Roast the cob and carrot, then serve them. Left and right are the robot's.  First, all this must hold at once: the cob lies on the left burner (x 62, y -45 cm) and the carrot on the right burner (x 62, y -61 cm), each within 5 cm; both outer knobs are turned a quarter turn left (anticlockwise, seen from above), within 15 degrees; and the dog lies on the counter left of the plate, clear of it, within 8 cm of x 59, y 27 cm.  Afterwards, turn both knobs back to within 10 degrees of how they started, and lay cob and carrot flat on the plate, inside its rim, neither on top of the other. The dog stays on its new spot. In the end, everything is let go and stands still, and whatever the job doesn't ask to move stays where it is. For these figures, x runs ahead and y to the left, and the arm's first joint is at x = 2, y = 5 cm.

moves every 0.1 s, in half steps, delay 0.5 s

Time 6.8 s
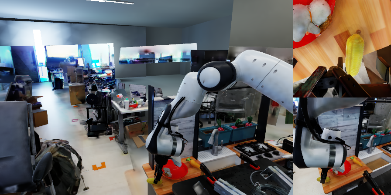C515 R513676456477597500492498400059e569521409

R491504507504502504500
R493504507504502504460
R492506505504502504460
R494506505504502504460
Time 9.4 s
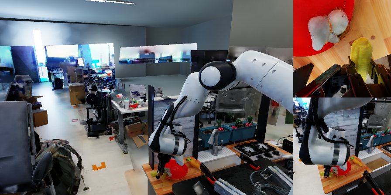C515 R519673464476597506483502402026e574520414

R673458526492578499490
R671458528494578501490
R668458530494580501490
R668458534494580501490e551456503
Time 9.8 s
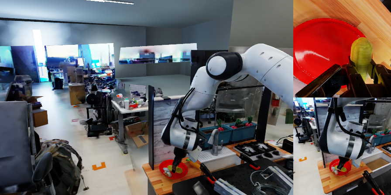C515 R545670471482598511448500415026e584513420

R666460536494582499490
R661462541494582501490
R653462544494584503490e496472484
R646462552496580502490
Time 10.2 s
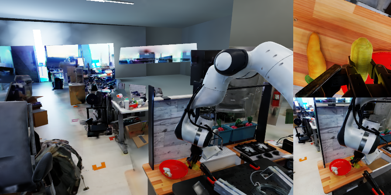C515 R573669478488598515420499440026e595510426

R643464563498578502490
R640466575500568504490
R639474585504560504490
R642482595504552504490
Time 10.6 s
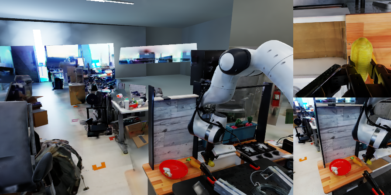C515 R601667485497599516403502474026e602508428

R646490601504550504490e539544530
R647492609506548503490e543556534
R646494617506548501490
R642494621506548501490
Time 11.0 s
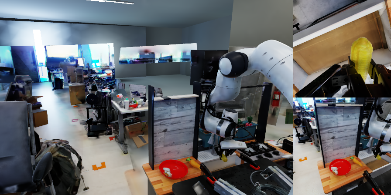C515 R626664494504599515400503510026e603509429

R639494627506548501490
R635494630506546501490
R635496630506546501490
R626498623508548501490
